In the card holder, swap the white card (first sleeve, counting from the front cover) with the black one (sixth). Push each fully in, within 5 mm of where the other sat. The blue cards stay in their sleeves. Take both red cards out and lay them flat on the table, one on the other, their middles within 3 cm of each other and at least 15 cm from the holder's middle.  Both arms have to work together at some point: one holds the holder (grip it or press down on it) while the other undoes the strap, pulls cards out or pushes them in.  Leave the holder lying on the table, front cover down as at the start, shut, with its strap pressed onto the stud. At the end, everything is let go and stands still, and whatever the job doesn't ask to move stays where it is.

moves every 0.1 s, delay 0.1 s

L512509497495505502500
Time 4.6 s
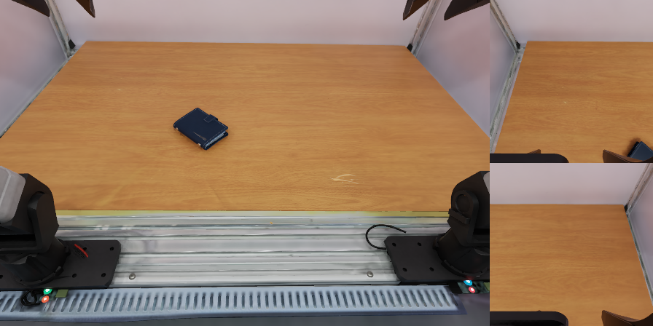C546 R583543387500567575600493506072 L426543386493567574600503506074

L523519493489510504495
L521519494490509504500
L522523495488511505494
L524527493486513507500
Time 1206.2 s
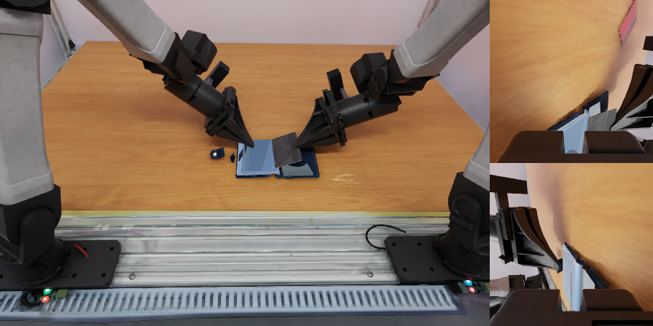C546 R528597357409541494541591508000 L507598363575566493566425503000

R496501502497502499500 L497509499500499504500
R498501503497502499500 L497508499500499503500
R498501503 L497508500500499503500
R498501503 L497509499500499504500
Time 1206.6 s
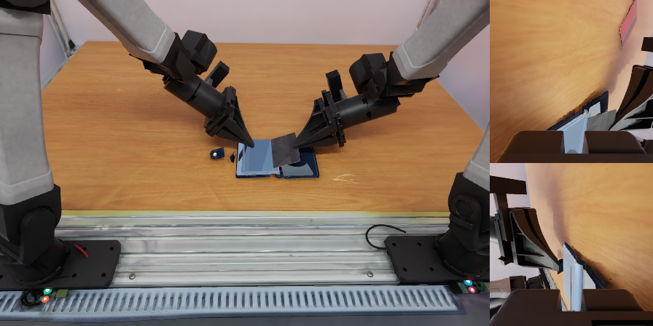C546 R527598357409541495541591507000 L507598363575566493566425503000

R499501503 L496509499500499504500
R499501503 L496509499500499504500
R499501503 L497509499500499504500
R499501503 L497509499500499504500
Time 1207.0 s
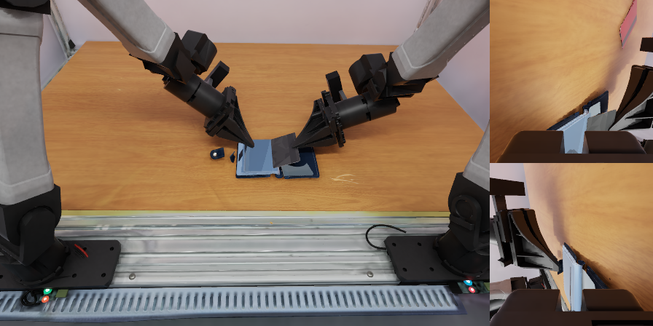C546 R527598357409541494541591504000 L507598363575566493566425503000

R499501503 L497509500500499503500
R500501502 L497509500500499503500
R500500503 L496509499500499504500
R500500502 L496509499500499504500
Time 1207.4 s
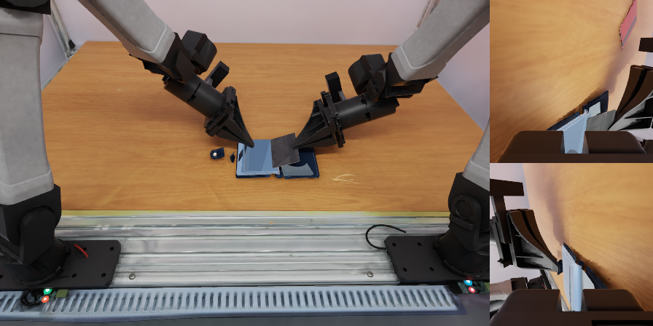C546 R527598357409541494541591504000 L507598363575565493566425503000

R500500503 L497509499500499504500
R500500502 L497508499500499504500
R500500502 L497509499500499504500
R498500503 L497508500500499504500
R496500503501499500500 L497508500500499504500
R495500503 L497508500501499503500
R494499503 L497509500501499503500
R494499503500499501500 L497509499500499504500
R494499503 L497509499500499504500
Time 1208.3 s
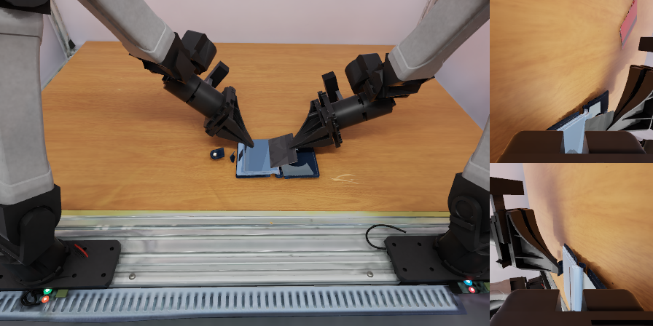C546 R525598357409541493541591505000 L507598363575565493566425503000

R496499503 L497509499500499504500
R498499503 L497509499500499504500
R499498503 L497509499500499504500
R499498503 L497509499501499504500
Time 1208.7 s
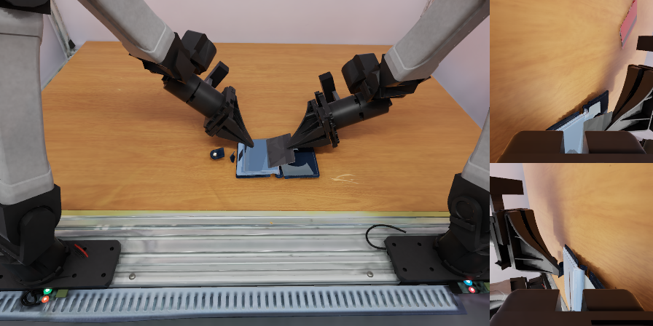C546 R524598357409541493541591504000 L507598363575565493566425503000

R499498503 L497509499501499504500
R499498503 L497509499500499504500
R500498503 L497509499500499504500
R500498502 L497509499500499504500
R500498502 L497509499501499504500
R500498502 L497509499501499504500
R500498502 L497509499500499504500
R500499502 L497509499500499504500
L497509499500499504500
L497509499501499504500
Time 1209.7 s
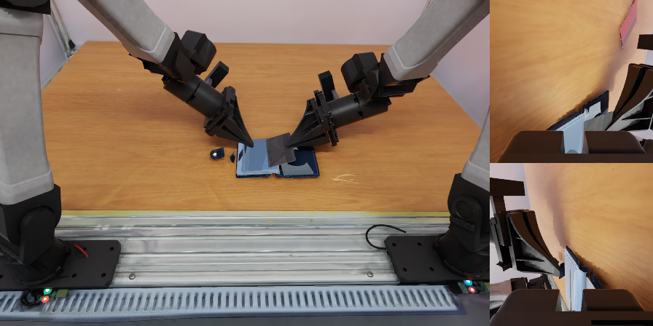C546 R524598358409541493541591505000 L507598363575565493566425503000

L497509499501499504500
L497509499500499504500
L497509499500499504500
R499500498500500501500 L497509499500499504500
R497501497 L497509499501499504500
R496501496499501502500 L497509499501499504500
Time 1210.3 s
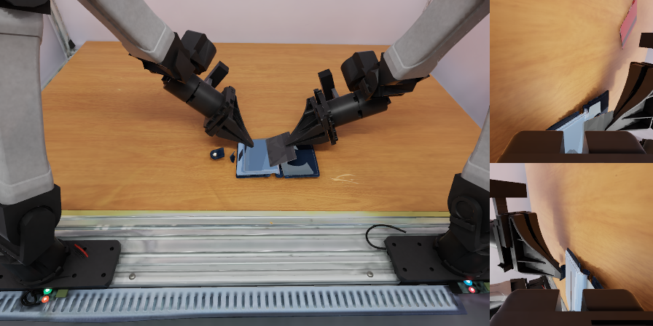C546 R524598359409541494540591507000 L507598363575565493566425503000

R496501492497501502500 L497509499501499504500
R496502488495500502500 L497509499501499504500
R495502484494499502500 L497509499501499504500
R495503484494499502500 L497510499501499504500
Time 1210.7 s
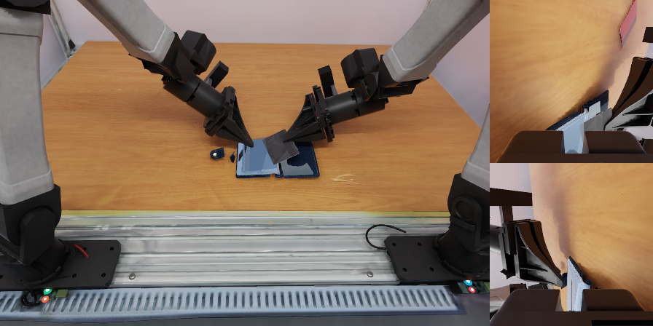C546 R522598362408540498540591509000 L506598363576565493565424503000

R494503483494498503500 L497510499501499504500
R494503482493498503500 L497510499501499504500
R494502481493498503500 L497510499501499504500
R495502481493497503500 L497510499501499504500
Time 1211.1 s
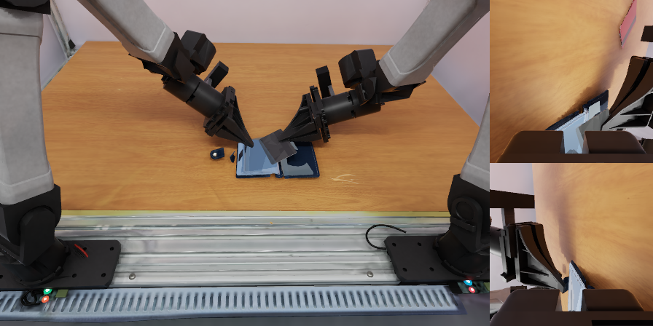C546 R520598363408538500538592510000 L506598363576565492565424503000

R495502481492497502500 L497510499501499505500
R496502481493497502500 L497510499501499505500
R498502481493497502500 L498510499501499505500
R499502480494497502500 L498510499501499504500
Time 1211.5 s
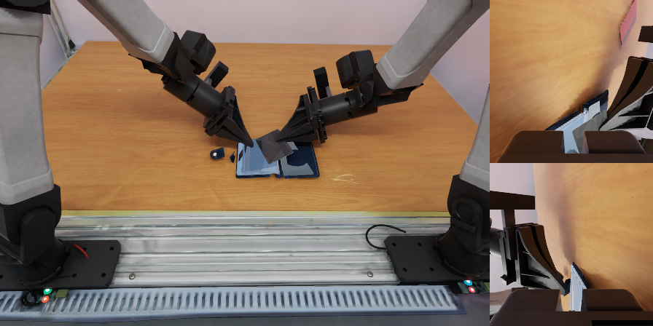C546 R519598363407537500537592509000 L506598363576565492565424503000

R500502481494496502500 L498510499501499504500
R500502481494496501500 L498510499501499505500
R500502481494496501500 L497510499501499505500
R500502482494496501500 L497510499501499505500
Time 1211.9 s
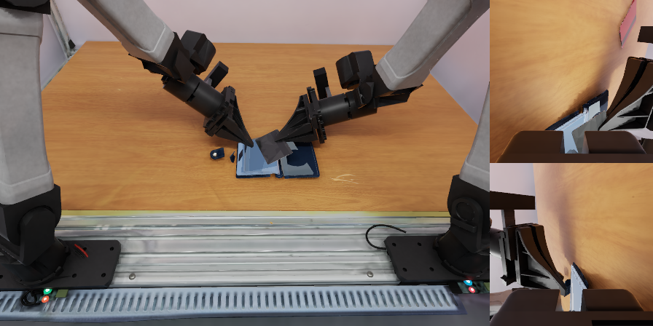C546 R518598362407537500537593509000 L506598363576565492565424503000

R501501484495497501500 L498510499501499505500
R501501489497498501500 L498510500501499504500
R501500494 L498510500501499504500
R500500498 L498510499501499505500
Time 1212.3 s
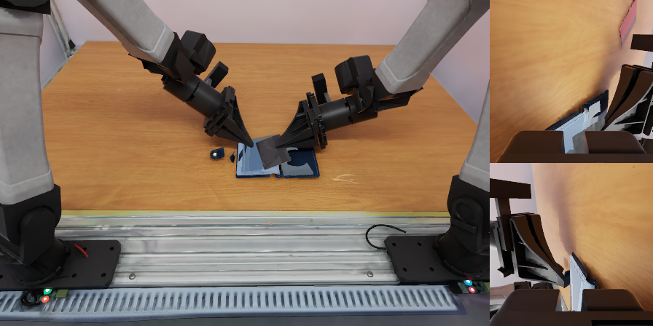C546 R518599358407536496536593506000 L506598363576565492565424504000

L498510499501499505500
L498510499501499504500
L498510500501499504500
L498510499501499505500
L497508499501499505500
L497507499501499504500
L497505499502499504500
L497503499502499504500
L497503499502499504500
L497503499502499504500
R501500501500502500500 L497503499502499504500
R501499501501503500500 L497504499502499504500
R501499501501504500500 L497503499502499504500
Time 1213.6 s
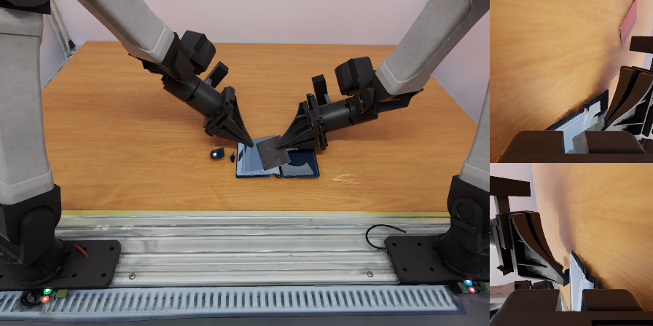C546 R519599358407536496535593505000 L506598363576565492565424504000

R501499502502505499500 L497503499502499504500
R501499503502506499500 L497503499502499504500
R500499504502507499500 L497503499502499504500
R501499505502507499500 L497503500502499504500
